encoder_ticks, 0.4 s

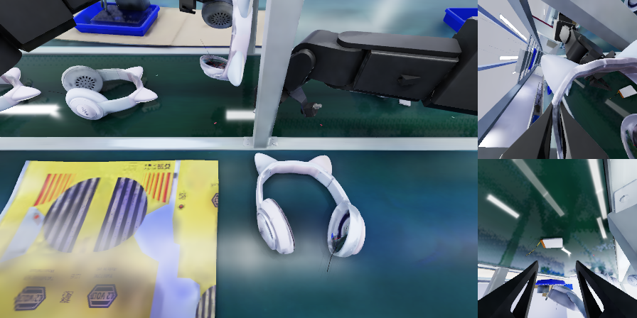R joints -76 32 91 -96 101 13 -54, 603 -45 50, 29 39 -88, -79 61 1, 60. L joints 86 -26 -82 56 -5 -27 68, 677 38 253, -17 -98 -13, -37 18 -91, 11. Torso joints 148. Base. Camera 219 26 388, 51 -1 -86, -1 -100 0
1185,2409,3079,952,3194,2198,1430,60,3022,1749,1110,2691,1997,1742,2820,11,148,0,0,2048

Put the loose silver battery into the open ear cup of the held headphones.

1191,2409,3083,969,3200,2161,1441,60,3022,1749,1110,2691,1997,1742,2820,0,148,0,0,2048
